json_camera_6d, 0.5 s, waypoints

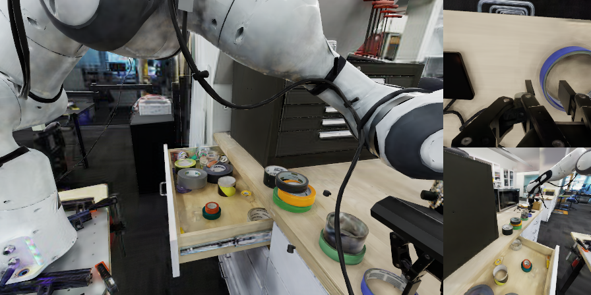R 316 245 338, -3 93 36, -32 -35 88, 30. Camera 388, 2 -93 -36
{"arm": {"position": [0.316, 0.245, 0.338], "rotation": [-0.946, 0.089, -0.311, -0.322, -0.349, 0.880], "gripper": 0.030}}

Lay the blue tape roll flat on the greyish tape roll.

{"arm": {"position": [0.315, 0.268, 0.348], "rotation": [-0.946, 0.087, -0.311, -0.321, -0.347, 0.881], "gripper": 0.030}}
